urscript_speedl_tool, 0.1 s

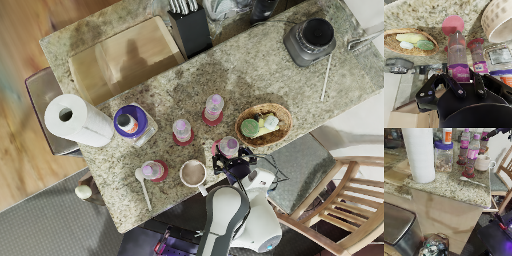R 116 904 89, -21 62 76, -97 -3 -25, 59. Camera 1079, 0 99 16, 100 0 0

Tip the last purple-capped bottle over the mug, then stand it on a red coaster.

speedl(in_tool([0.022, 0.004, 0.016, 0.00, 0.00, 0.00]), a=5)
rq_move(197)
